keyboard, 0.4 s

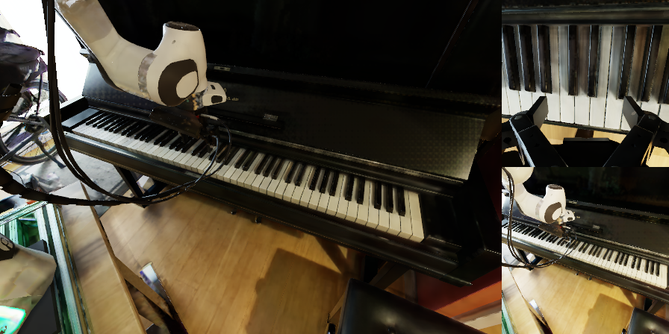R -195 438 544, -15 98 10, 90 18 -39, 88. Camera 476, -4 70 71, 100 5 0

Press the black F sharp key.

> d1 f19 w2
